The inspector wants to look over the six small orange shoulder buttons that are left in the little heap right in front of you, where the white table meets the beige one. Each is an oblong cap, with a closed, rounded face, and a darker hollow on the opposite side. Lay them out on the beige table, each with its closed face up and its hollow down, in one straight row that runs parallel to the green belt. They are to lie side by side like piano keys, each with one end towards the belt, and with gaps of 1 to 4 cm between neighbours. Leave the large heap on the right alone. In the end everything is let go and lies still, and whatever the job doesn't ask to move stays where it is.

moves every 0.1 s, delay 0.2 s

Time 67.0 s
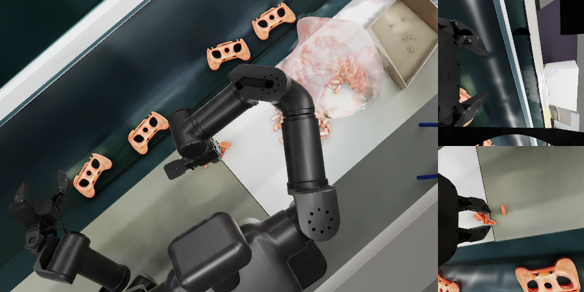C587 R491834263516598508454500589040e529728293 L357811244472560575594503533108e434803151

R501503499e496487499
R501499503501499500485
R501500502500499500485
R500500500500499500488
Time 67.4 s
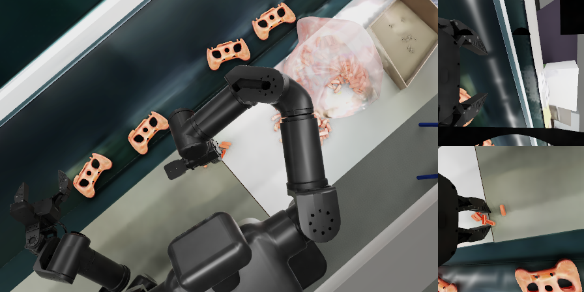C587 R491836262516598508454500589038e528726293 L357811244472560575594503533108e434803151

R500500500500500500495e499495500
R500500500500500500495
R501500500500500500495
R500500500500500500505
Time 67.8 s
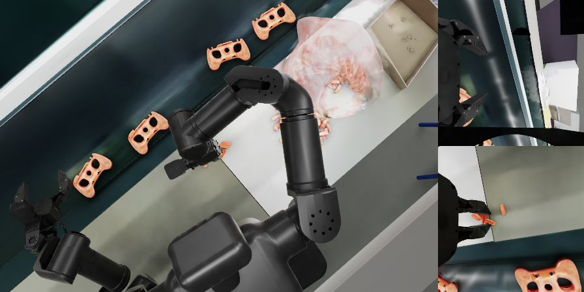C587 R491836263516598508454500589030e527725293 L357811244472560575594503533108e434803151

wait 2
R500496500
R500491500
R499487499498499504500
R497485499496498508500
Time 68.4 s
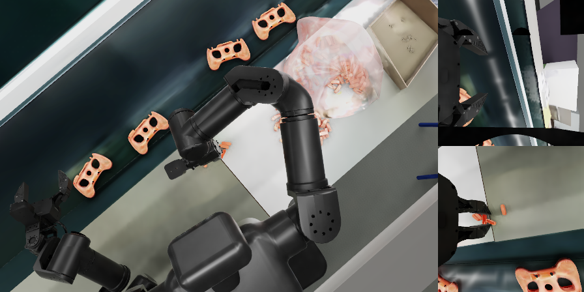C587 R491834262516598508454500589030e530724293 L357811244472560575594503533108e434803151

R496486497493498513500e547495507
R494489494491497517500e559500506
R492492491490497518500
R491494488489498517500
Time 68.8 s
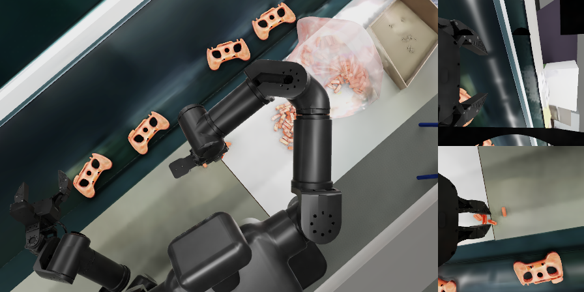C587 R489830261499600500450500587030e544723295 L357811244472560575594503533108e434803151

R491497486489498517500
R492498486489498517500
R495500485488497516500
R495501486488497516500
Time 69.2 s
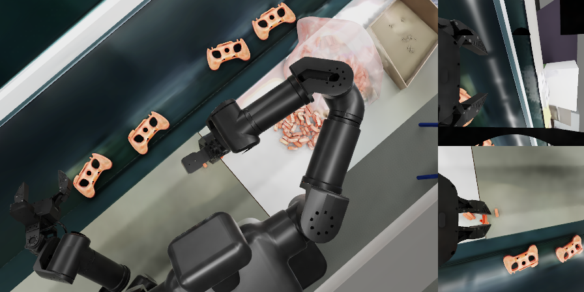C587 R484827258476596486447499585030e565726293 L357811244472560575594503533108e434803151

R495502486488498516500
R495502486487498515500
R496504488487498514500
R495504489488498515500e519516486
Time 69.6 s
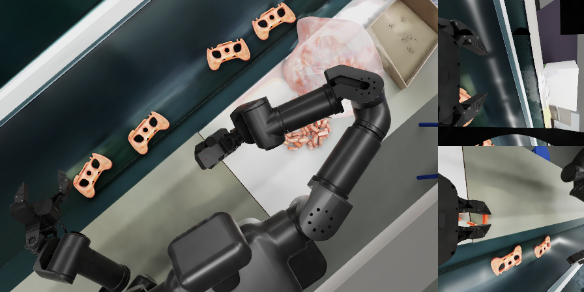C587 R480826252455584469442499582030e583731286 L357811244472560575594503533108e434803151

R495505490487498515500e511517490
R495506490487498514500
R497510494488498513500
R499513494490498511500
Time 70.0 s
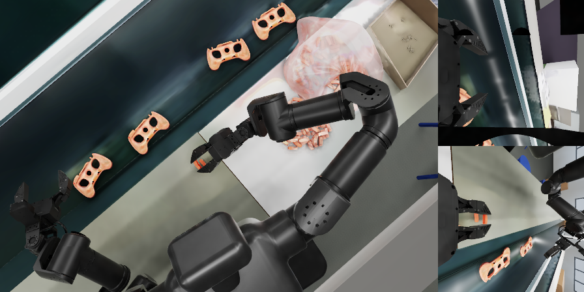C587 R475826247438562452439499579030e589738282 L357811244472560575594503533108e434803151

R501515495492499508500
R501509496495499504500
R501508498496499503500
R500507498495499505500
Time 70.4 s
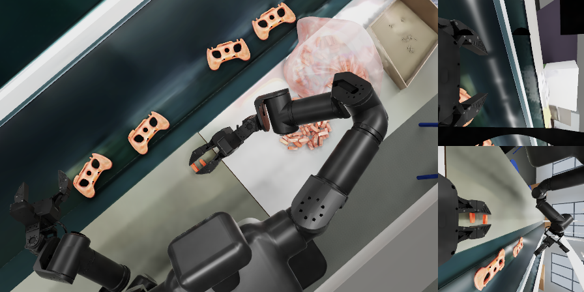C587 R475829245432548445437500578030e585744283 L357811244472560575594503533108e434803151

R500510498495499505500
R501509499497499503500
R501507500
R500503501500500500515
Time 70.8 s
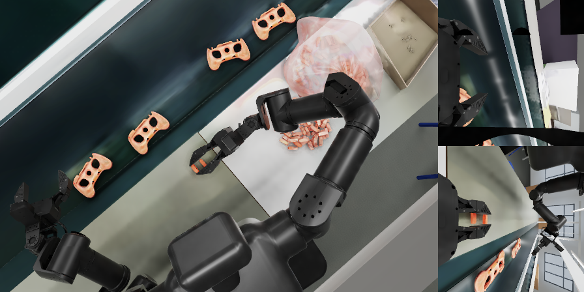C587 R474831244430541441436500577030e582748283 L357811244472560575594503533108e434803151

R499501500500500500515
R499500500500500500512
R499500500500500500505
hold
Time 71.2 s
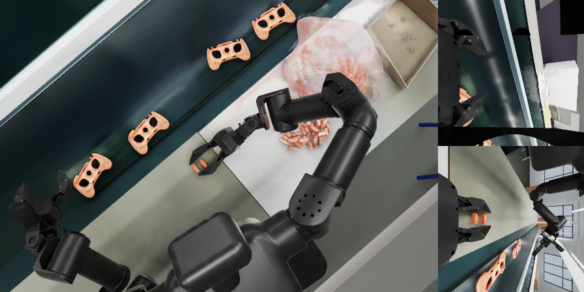C587 R475833244430540441435500576041e581749283 L357811244472560575594503533108e434803151

hold
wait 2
R500498500503500495500
R500496500507501491500
R498492500510500489500
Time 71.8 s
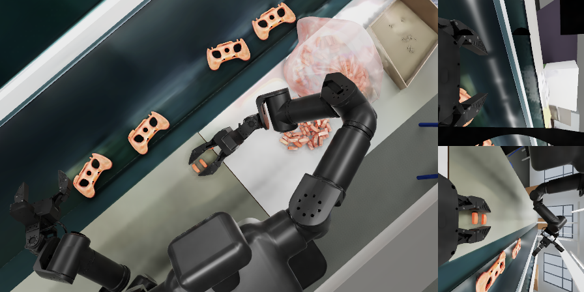C587 R475834244431543441436501576044e582748283 L357811244472560575594503533108e434803151

R498493499512500487500
R497493500513500487500
R497493499513499487500
R496494499512499487500
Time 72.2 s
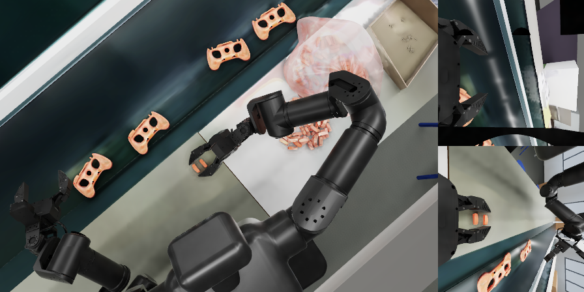C587 R475833244440562449436502577044e584742284 L357811244472560575594503533108e434803151

R495494498512499488500
R495496498513499487500e468496515
R495496498513499487500e458498516
R494496497512498487500
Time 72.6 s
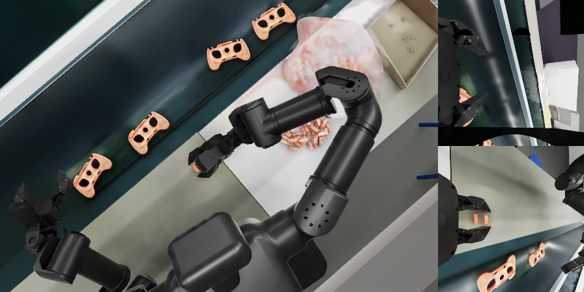C587 R475834245457583464438502578044e574737289 L357811244472560575594503533108e434803151

R496498497512498486500
R494499499513498487500
R494500499513499487500
R495502500512499487500
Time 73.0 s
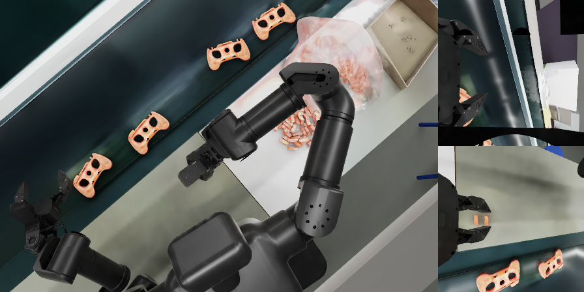C587 R475834244477595479437501578044e553737294 L357811244472560575594503533108e434803151

R495504499512499487500
R496504499508499492500
R497504498505499493500
R500505501506501492500
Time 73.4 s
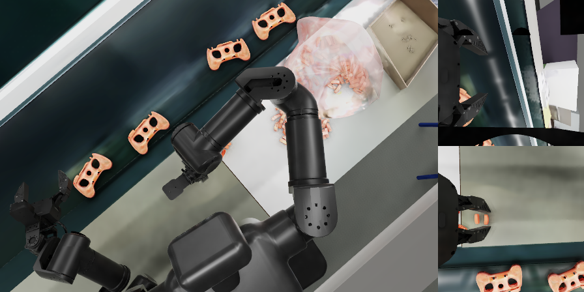C587 R474835244493600494436500577044e530737292 L357811244472560575594503533108e434803151

R499503501505500495481e474486493
R499501502502500498481e488484498
R500500504501500500485
R501500502500500500493
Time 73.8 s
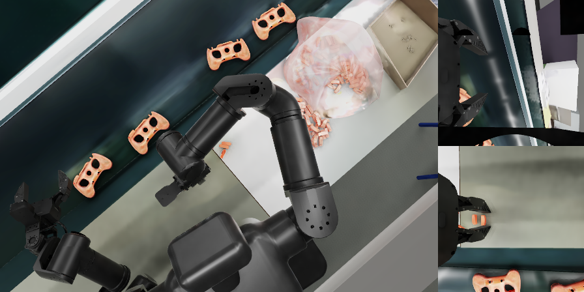C587 R474836244500600500437500578031e521735290 L357811244472560575594503533108e434803151

R500500501500500500495
R500500501500500500495
R500500501500500500495
R500500500500500500505
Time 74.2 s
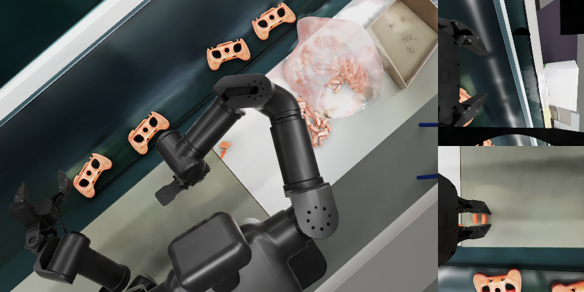C587 R474836244500600500437500578030e524734291 L357811244472560575594503533108e434803151

R500496500496500504500
R500491500493500509500
R500490500490500513500
R501493497487500515500
R503496498486501515500
R505497498487501514500
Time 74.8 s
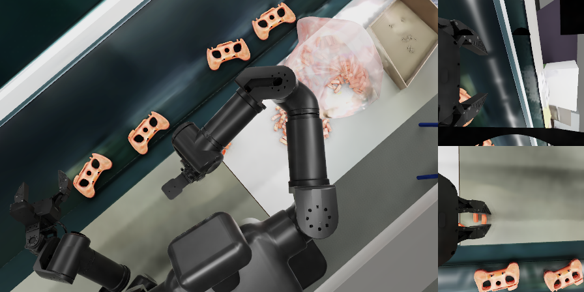C587 R473833244486598489436499577030e537734294 L357811244472560575594503533108e434803151

R506499499487500514500
R505499499487500514500
R507501500487501514500
R505502499487501514500
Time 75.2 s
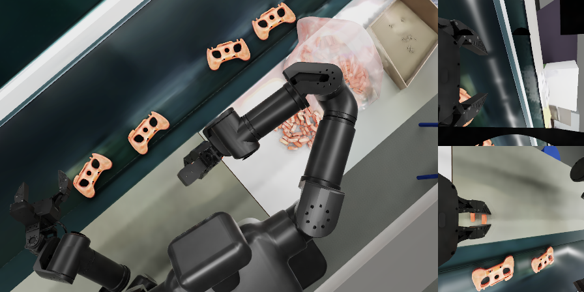C587 R472831244462587469436499577030e566736292 L357811244472560575594503533108e434803151

R506504501486501513500
R505504501486501513500
R506506503487501513500
R506507501487501513500
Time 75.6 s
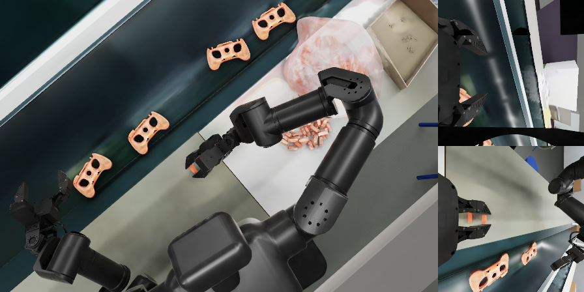C587 R472830243445569454435499576030e582740286 L357811244472560575594503533108e434803151

R505510501487501513500e503523492
R505512500487500514500e495528494
R503511499489500512500
R503511499491500508500
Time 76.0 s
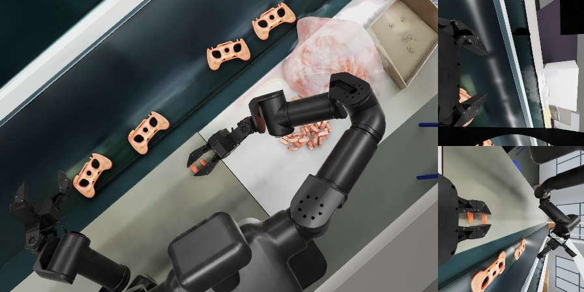C587 R473830244432546443436499576030e584747282 L357811244472560575594503533108e434803151

R501506500495500504515
R501504500499500501515
R500500500500500500512
R499500500500500500505
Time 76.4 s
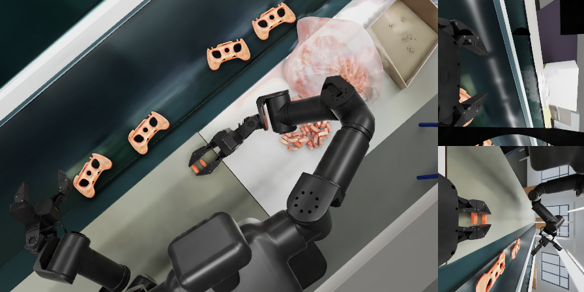C587 R474833244429537440436501576036e581753282 L357811244472560575594503533108e434803151

hold
hold
hold
hold
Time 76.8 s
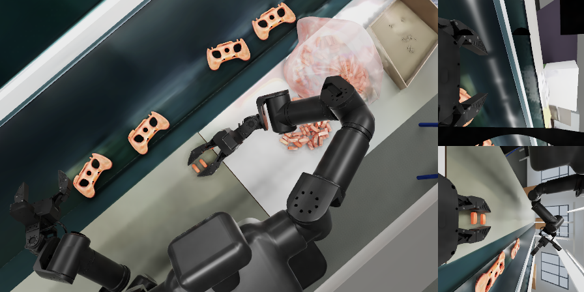C587 R473833244429536440436500576044e582753282 L357811244472560575594503533108e434803151

R500496500
R500492500
R501488501502498498500
R501487502505495495500
R501488505509491493500
R501490507511489491500
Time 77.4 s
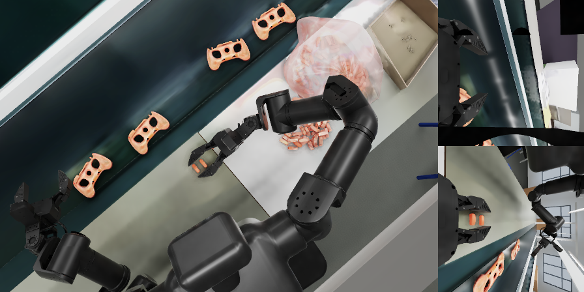C587 R474831243433541438433502574044e583750282 L357811244472560575594503533108e434803151

R502492510512488491500
R503494510513488491500
R504496511514488492500
R503496510514487492500
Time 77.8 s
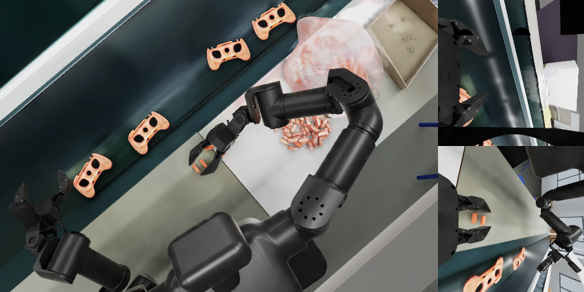C587 R477829246451560437422502563044e582743285 L357811244472560575594503533108e434803151

R503497511514487493500
R503497510514487494500e488493507
R504498510515488494500e489495506
R504498509515488494500
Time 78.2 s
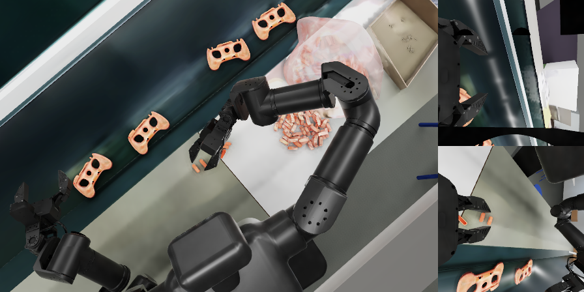C587 R479829249468574442413501549044e578739288 L357811244472560575594503533108e434803151

R504498509515487495500
R504499509515487495500
R506500509515487496500
R506500508516487496500
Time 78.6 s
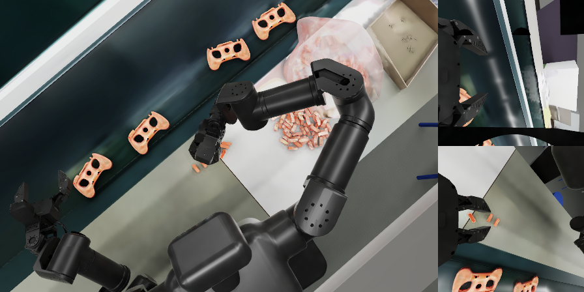C587 R482830253484588455406500534044e573736290 L357811244472560575594503533108e434803151

R506501509516488497500
R505501507515488498500
R504501504509492498500
R504501503509492499500
